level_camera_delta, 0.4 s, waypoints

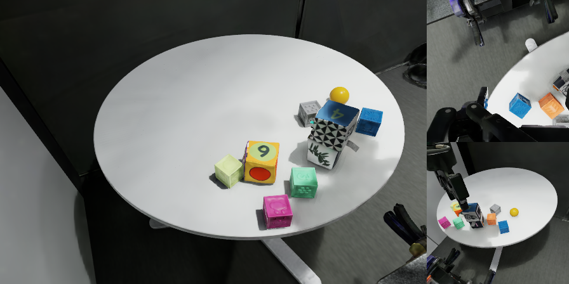R 432 264 448, 11 99 -8, -99 10 -9, 84. Camera 604, -6 71 70, 100 8 0

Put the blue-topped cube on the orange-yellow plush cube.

R363581546507559506500
